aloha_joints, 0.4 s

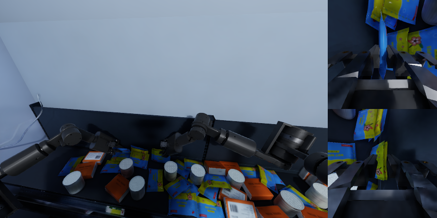R joints -16 86 20 -75 52 68 -23, 617 5 118, 49 41 -77, 86 -11 49, 22. L joints -130 -61 135 -95 -48 69 61, 668 291 69, 43 -40 -81, -85 12 -51, 12. Torso joints 285. Base. Camera 107 -1 653, 90 -1 -44, 0 -100 1
[-2.276, -1.058, 2.356, -1.663, -0.845, 1.197, 1.058, 0.15, -0.277, 1.498, 0.350, -1.310, 0.906, 1.178, -0.401, 0.28, 0.285, 0.000, 0.000, 0.000]

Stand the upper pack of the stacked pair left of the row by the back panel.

[-2.291, -1.040, 2.350, -1.700, -0.864, 1.227, 1.042, 0.00, -0.277, 1.498, 0.350, -1.310, 0.906, 1.179, -0.401, 0.30, 0.285, 0.000, 0.000, 0.000]
